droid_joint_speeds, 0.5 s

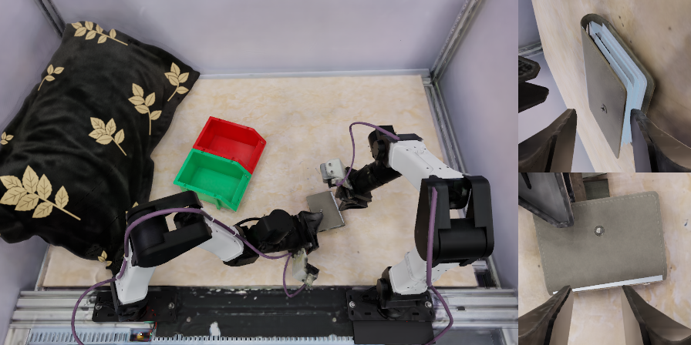R joints 3 92 56 -58 -42 -96, 248 -205 76, -8 68 -73, 99 12 0, 34. L joints -68 118 45 45 4 93, 207 -145 39, 26 -85 -46, -13 44 -89, 36. Camera -161 -34 953, 49 4 -87, 0 -100 -4

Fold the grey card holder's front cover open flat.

[0.00, 0.00, 0.00, 0.00, 0.00, 0.00, 0.59, 0.00, 0.01, 0.01, 0.00, 0.00, 0.00, 0.57]
